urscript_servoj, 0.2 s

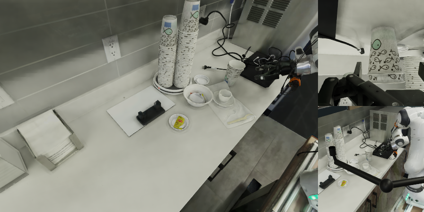R joints -17 12 -29 -138 91 122 -140, 483 -262 106, 77 35 -53, -40 92 2, 88. Camera 269 607 620, 50 -43 -75, -63 -78 3
servoj([-0.3026, 0.2130, -0.5074, -2.4033, 1.5875, 2.1345, -2.4362])
rq_move(0)

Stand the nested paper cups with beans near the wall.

servoj([-0.3108, 0.2269, -0.5081, -2.3889, 1.6083, 2.1084, -2.4620])
